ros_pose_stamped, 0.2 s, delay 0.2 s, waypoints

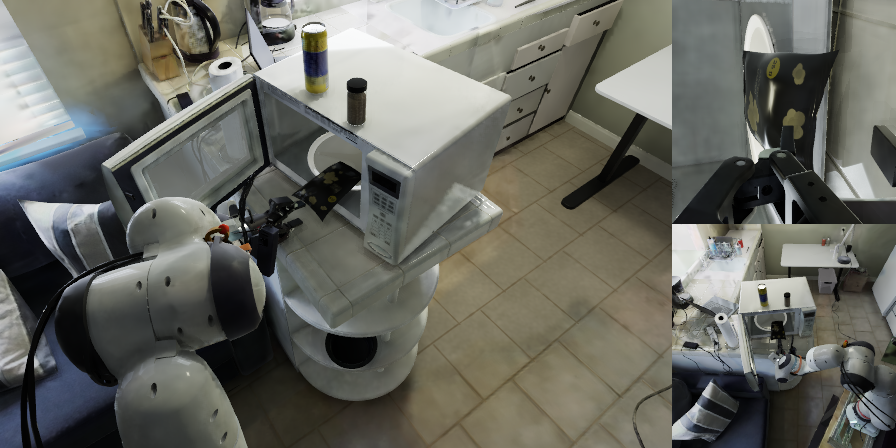R 696 -60 53, 62 -74 -26, -18 19 -97, 53. Camera -57 -133 864, 66 -2 -75, -3 -100 -1
pose: {position: {x: 0.6959, y: -0.0600, z: 0.0530}, orientation: {x: -0.275, y: 0.744, z: -0.574, w: 0.204}}
gripper: {position: 0.0530}

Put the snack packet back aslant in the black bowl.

pose: {position: {x: 0.7314, y: -0.0924, z: 0.0530}, orientation: {x: -0.274, y: 0.746, z: -0.571, w: 0.206}}
gripper: {position: 0.0524}
